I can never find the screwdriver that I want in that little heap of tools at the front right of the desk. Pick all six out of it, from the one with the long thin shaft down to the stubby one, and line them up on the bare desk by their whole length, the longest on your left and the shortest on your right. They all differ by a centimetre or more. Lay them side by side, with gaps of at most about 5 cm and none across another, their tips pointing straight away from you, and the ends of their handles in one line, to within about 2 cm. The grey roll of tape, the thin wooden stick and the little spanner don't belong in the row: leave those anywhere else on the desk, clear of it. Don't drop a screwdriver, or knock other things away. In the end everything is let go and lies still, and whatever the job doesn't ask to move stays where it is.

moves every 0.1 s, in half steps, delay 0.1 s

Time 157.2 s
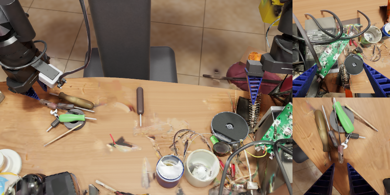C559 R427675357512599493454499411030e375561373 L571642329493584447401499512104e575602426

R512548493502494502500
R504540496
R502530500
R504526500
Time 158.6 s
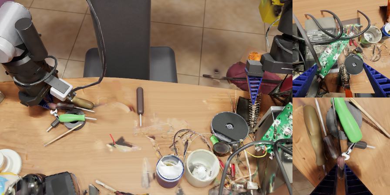C559 R429687355510599494457500410016e380570371 L571642329493584447401499512104e575602426

R502466500
R504458498
R506444498
R506434498
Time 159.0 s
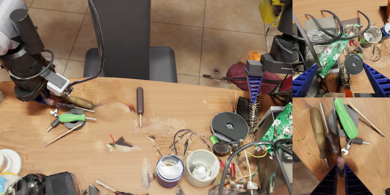C559 R429680356510599495457500410016e378566371 L571642329493584447401499512104e575602426

R506458498
R504486498
hold
hold
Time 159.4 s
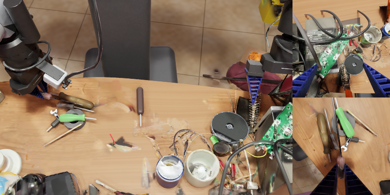C559 R430673356510599495457500410016e377562370 L571642329493584447401499512104e575602426

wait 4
R528498502502510500490
R554498503504518498490
R576498503504520494490
R572500503504524496490
R566500502504520496490
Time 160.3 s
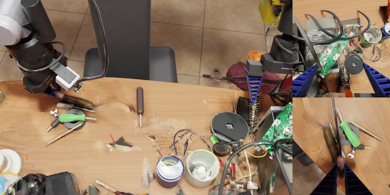C559 R440673357511599496445503417016e381566367 L571642329493584447401499512104e575602426

R566500502504520496490
R568500502506524498490
R570500503506522496490
R570500501504522496490
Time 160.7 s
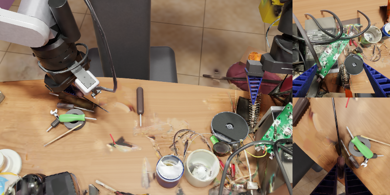C559 R454673358513599498432507427016e390573363 L571642329493584447401500512104e575602426

R572500503504524498490
R572498505506522498490
R570498503506522496490
R570500501506524496490e550536499
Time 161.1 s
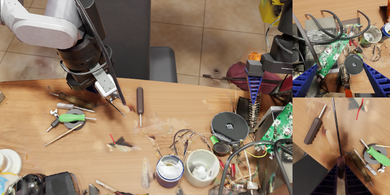C559 R468673358514599500421511440016e400580360 L571642329493584447401500512104e575602426

R568500504506522498490e552536501
R570500507506524498490
R572500505506524498490
R570502503506522498490
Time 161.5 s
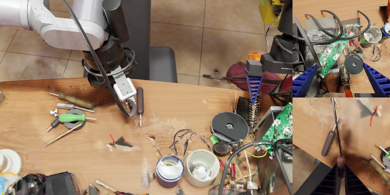C559 R483673360516599502412515455016e411586360 L571642329493584447401500512104e575602426

R568500502506522498490
R570500503506524498490
R570500503506524498490
R568504502508524499490
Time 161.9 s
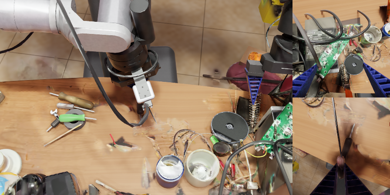C559 R497673361517598504406518472016e423590361 L571642329493584447401500512104e575602426

R570508501508524499490
R566510502506522500490
R548524501504520500490
R528536498504516500490
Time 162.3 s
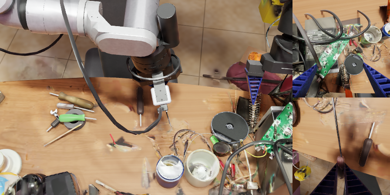C559 R511674361519598506403520488016e434592362 L571642329493584447401500512104e575602426

R516538499504514500490
R510524501502508500490
R504520500
R502522500e506494494
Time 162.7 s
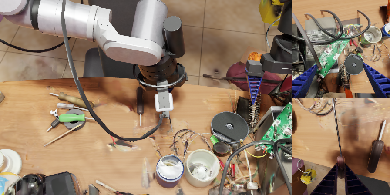C559 R514680361520598506402520497016e438594365 L571642329493584447401500512104e575602426

R500522502e507492492
R498518498
R498512500
R502510502
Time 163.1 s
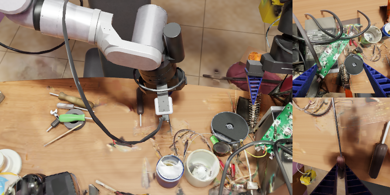C559 R514684361519598506402520497016e440593364 L571642329493584447401500512104e575602426

R502512502
R500514502
R500514502
R500508502500500500514
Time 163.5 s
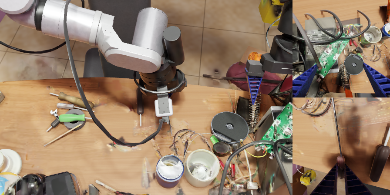C559 R514686361519598506402520497016e440594365 L571642329493584447401500512104e575602426

R500504502500500500510e503492492
R500502502500500500508e501492492
hold
hold
